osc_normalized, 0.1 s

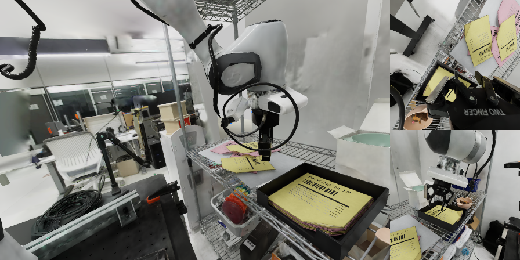R 648 45 133, 20 20 -96, 75 60 28, 56. Camera 308 -266 342, 32 92 -23, 92 -36 -16

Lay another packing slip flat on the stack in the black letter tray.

[0.012, 0.080, -0.002, -0.001, -0.001, -0.022, -0.26]
